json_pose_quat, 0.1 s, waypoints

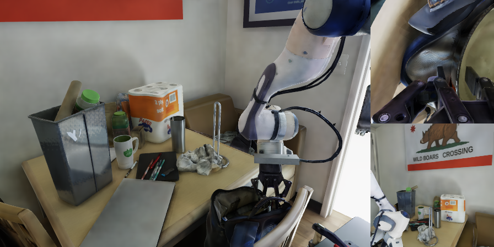R 352 -62 48, -40 31 -86, 71 70 -7, 33. Camera -55 507 620, 80 -47 -37, -51 -86 -3
{"arm": {"position": [0.352, -0.062, 0.048], "rotation": [0.254, -0.379, -0.887, -0.068], "gripper": 0.033}}

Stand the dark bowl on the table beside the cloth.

{"arm": {"position": [0.351, -0.060, 0.044], "rotation": [0.238, -0.367, -0.897, -0.069], "gripper": 0.000}}
